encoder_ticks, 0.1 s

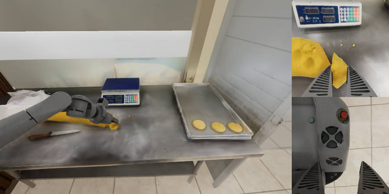R joints -86 0 0 -69 0 -34 1, -23 -230 -401, -2 0 -100, 0 -100 0, 119. L joints 21 61 38 -107 -102 51 38, 591 232 56, 51 -18 -84, -17 -98 10, 44. Base. Camera 56 23 647, 81 -1 -59, -1 -100 0
1070,2048,2051,1266,2044,1661,2055,119,2288,2743,2479,833,893,2630,2484,44,0,0,2048

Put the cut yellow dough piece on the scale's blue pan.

1070,2048,2051,1266,2044,1661,2055,119,2283,2743,2483,833,890,2631,2486,45,0,0,2048
